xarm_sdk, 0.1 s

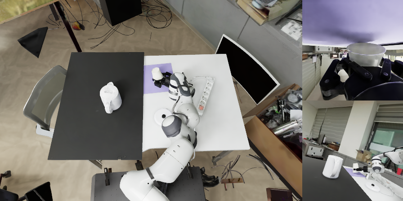R 836 -116 47, 68 64 -36, -68 73 2, 80. Camera -34 -22 1359, 45 -3 -89, -6 -100 0
arm.set_servo_cartesian([835.8, -115.6, 47.2, 176.1, 68.8, -140.9])
arm.set_gripper_position(769)

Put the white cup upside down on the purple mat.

arm.set_servo_cartesian([830.9, -107.1, 40.3, 179.8, 67.2, -135.9])
arm.set_gripper_position(764)
